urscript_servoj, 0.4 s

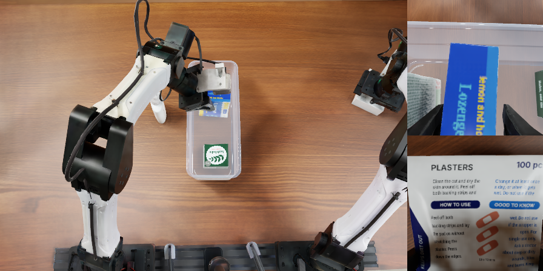R joints -25 126 89 -38 2 4, 421 -453 24, 22 -13 -97, -50 -86 1, 75. L joints -22 122 94 -51 32 66, 388 5 94, -4 -56 -83, -100 1 4, 46. Camera 31 27 911, 30 0 -95, -2 -100 0
servoj([-0.4322, 2.2001, 1.5608, -0.6693, 0.0274, 0.0613]) # right
rq_move(54) # right
servoj([-0.3845, 2.1323, 1.6481, -0.8849, 0.5548, 1.1466]) # left
rq_move(130) # left

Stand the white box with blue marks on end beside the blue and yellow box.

rq_move(75) # right
servoj([-0.3839, 2.1338, 1.6605, -0.8843, 0.5561, 1.1503]) # left
rq_move(128) # left
